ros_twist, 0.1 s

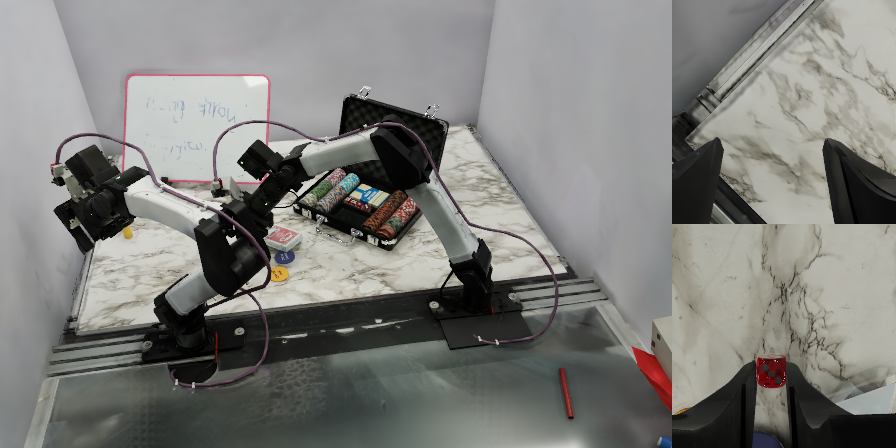R 244 176 58, 2 66 -75, 100 -8 -4, 17. L 167 478 169, 52 54 -66, 72 -70 -1, 61. Camera -797 143 928, 77 -13 -63, -17 -99 0

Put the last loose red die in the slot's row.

right_twist: {linear: {x: 0.046, y: -0.085, z: 0.038}, angular: {x: 0.05, y: -0.06, z: -0.19}}
right_gripper: {position: 0.010}
left_twist: {linear: {x: 0.000, y: 0.000, z: 0.000}, angular: {x: 0.00, y: 0.00, z: 0.00}}
left_gripper: {position: 0.062}
